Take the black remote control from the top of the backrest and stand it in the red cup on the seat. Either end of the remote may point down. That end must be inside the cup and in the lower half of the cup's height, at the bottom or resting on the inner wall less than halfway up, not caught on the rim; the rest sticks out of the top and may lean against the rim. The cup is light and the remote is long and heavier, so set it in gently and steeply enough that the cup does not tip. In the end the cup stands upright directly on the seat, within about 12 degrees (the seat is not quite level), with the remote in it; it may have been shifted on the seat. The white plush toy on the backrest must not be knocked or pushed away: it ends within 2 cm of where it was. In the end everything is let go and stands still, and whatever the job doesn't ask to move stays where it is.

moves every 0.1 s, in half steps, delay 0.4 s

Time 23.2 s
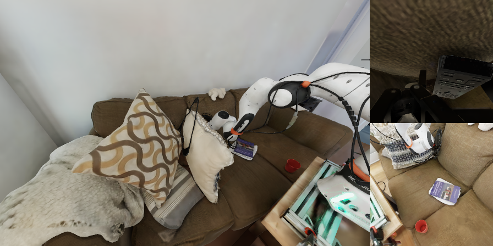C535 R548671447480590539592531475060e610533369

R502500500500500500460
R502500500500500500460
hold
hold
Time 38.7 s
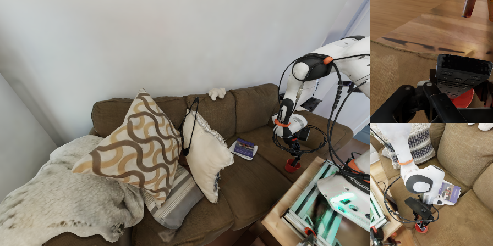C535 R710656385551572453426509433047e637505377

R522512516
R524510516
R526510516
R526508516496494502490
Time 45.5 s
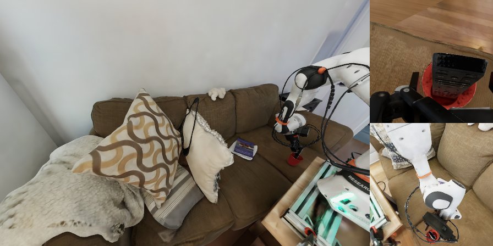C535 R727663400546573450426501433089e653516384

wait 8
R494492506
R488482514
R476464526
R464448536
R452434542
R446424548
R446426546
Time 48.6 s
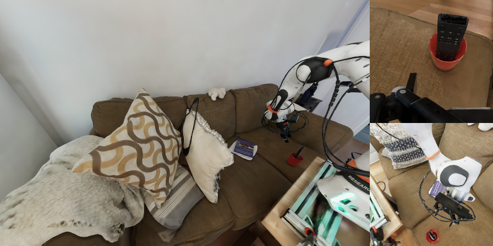C535 R713648418547573451426501433089e647508381

R500500494
R500502494
R502502496
hold
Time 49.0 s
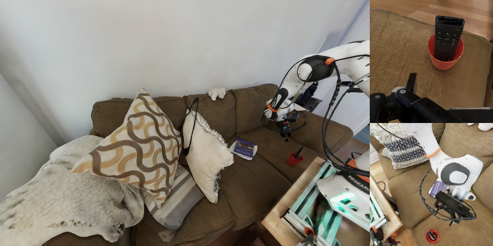C535 R712646419546574450426501433089e647507380

hold
hold
hold
hold
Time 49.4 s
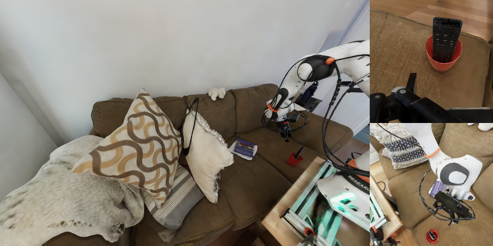C535 R712646417546573450425501433089e647507380

hold
hold
hold
hold
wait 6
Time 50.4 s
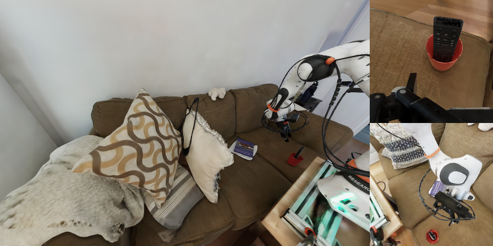C535 R712646418546574450426501433089e647507380

done
